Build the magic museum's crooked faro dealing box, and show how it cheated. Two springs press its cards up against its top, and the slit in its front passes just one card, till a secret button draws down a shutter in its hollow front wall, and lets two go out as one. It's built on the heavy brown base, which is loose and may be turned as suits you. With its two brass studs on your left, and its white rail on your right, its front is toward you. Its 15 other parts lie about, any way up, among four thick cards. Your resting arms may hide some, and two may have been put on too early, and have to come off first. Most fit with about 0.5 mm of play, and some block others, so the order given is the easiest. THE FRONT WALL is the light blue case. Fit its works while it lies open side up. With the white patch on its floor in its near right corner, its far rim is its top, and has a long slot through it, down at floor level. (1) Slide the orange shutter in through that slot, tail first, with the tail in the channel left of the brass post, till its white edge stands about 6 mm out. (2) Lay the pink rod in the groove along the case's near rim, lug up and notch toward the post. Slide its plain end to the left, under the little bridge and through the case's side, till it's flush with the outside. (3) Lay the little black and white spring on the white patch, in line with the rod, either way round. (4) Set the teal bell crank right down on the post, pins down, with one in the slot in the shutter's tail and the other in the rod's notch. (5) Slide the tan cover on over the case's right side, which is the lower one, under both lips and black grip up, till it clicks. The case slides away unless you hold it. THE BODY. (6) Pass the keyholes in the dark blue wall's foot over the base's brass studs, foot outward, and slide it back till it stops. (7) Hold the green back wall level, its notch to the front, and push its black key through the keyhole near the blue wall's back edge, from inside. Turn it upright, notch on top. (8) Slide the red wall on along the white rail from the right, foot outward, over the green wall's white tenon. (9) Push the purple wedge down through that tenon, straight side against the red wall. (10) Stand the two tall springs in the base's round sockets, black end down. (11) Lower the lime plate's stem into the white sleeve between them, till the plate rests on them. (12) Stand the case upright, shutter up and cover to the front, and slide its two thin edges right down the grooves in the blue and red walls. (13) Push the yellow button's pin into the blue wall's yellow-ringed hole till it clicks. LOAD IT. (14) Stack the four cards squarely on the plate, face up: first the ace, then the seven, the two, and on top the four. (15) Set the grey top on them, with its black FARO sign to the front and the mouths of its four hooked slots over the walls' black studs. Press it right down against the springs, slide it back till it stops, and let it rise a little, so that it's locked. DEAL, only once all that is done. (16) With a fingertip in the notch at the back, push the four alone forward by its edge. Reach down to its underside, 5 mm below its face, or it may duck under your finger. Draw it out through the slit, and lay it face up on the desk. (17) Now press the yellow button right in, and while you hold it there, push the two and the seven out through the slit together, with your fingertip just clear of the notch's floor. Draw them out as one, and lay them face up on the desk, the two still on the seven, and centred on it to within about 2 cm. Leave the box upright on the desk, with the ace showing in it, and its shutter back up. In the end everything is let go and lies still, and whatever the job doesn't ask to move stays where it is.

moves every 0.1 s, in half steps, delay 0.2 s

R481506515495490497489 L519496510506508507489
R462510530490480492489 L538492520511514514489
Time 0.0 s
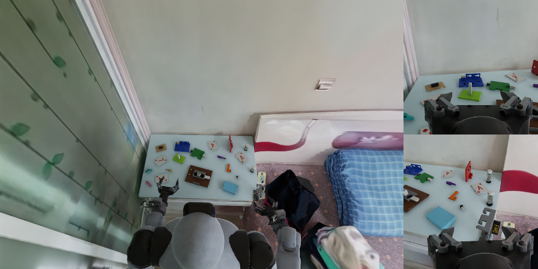C555 R576811352482558579597497524090e573768207 L445811386516528595599498484090e419788226

R449510543489474490492 L551492525515520519492e440508541
R443512546489472488500e626496579 L557494525515522521500e433508547
R461508534494480491500e603480560 L539498517510516516500
R458510531492478492500 L541496515511514514500
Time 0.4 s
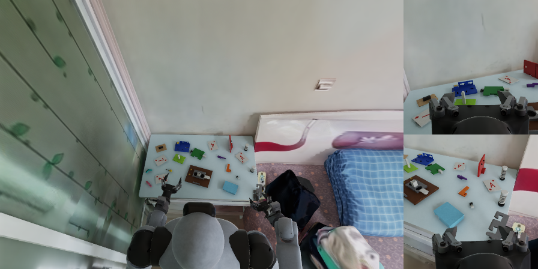C555 R567814360474566571592494540080e589768217 L453809391525521595595514472079e413789231

R449516537487474491500 L550492519517518519500
R462510530490478492500e621422603 L541496515511516514500
R465518525490478492500e594428611 L541498515511516514500
R455522535487472489500 L551494517517520521500
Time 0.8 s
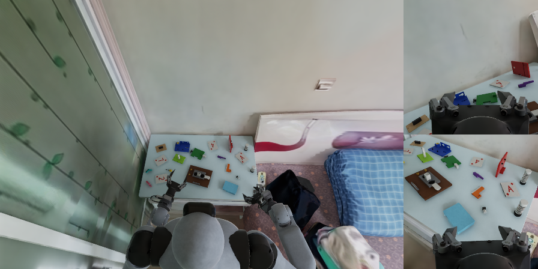C555 R559815366467572561584492554080e613757236 L461808394533516593590526464079e407791239

R472514527492480492500 L538498512511514514500
R475520526492480492500 L538498512513514513500
R461536528488470493500e533462628 L553494514519520520500
R469544534489466488500e518486625 L559496517522522524500
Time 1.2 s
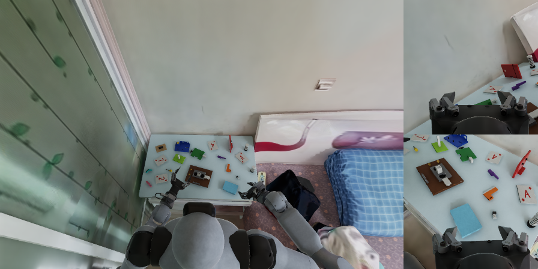C555 R550820371462578550574493567080e626748259 L470806396542510590581541458079e403792246

R474554529487466491500 L559494515522522524500
R485534522492480494500 L535500508513512511500
R492530518493486498500e495512548 L526498506513510509500
R492536508493482498500 L530500505513510511500
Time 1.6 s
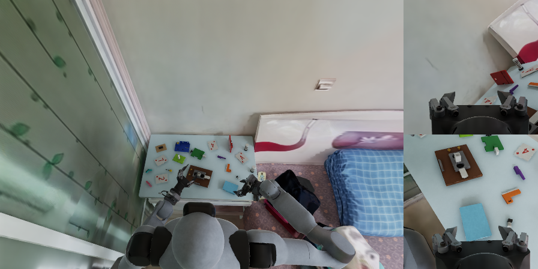C555 R545828376458583535557494582080e628748278 L480805399552505585568558455079e400794254

R493538512495484497500 L529496508513510511500
R492528508495486497500 L522498505510508508500
R496522507496490499500 L517498504510508508500
R498518507498492500500 L519498502510508508500
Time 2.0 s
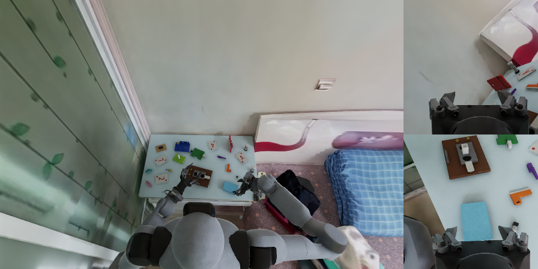C555 R543835377456586526547497588080e627752285 L485805400558501582560567456079e399795259

R499518504498494499500e499494523 L515498503508506506500
R497514505498494499500e499492523 L513498503507504504500
R499510504498494499500 L513498503507504504500
R500512502498494500500 L513498503507504504500
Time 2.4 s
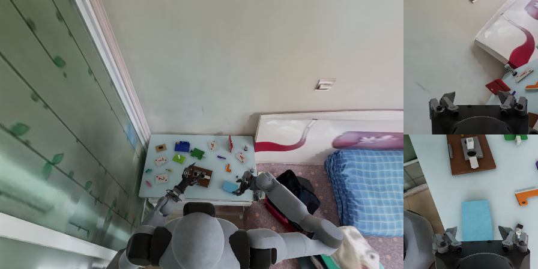C555 R543838378455587522542499591080e626753289 L488804400561499579555572458079e399796262

R497512503498494500500 L513496503507504504500
R499510502 L509498502505504503500
R497504503 L504498501
Re503492505
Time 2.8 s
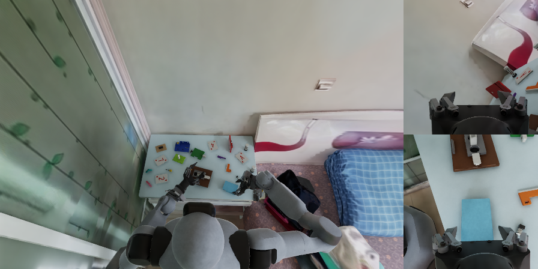C555 R542841378454587519539500592080e625753292 L491804400564498577552575460079e399796263

Re503490505
hold
hold
hold
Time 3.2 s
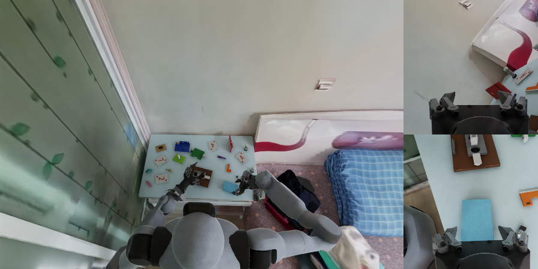C555 R542841378454587519539500592080e625753293 L491804401564498577552576460079e399796264

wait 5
R498504500
R494508501
R492510500
R490510500
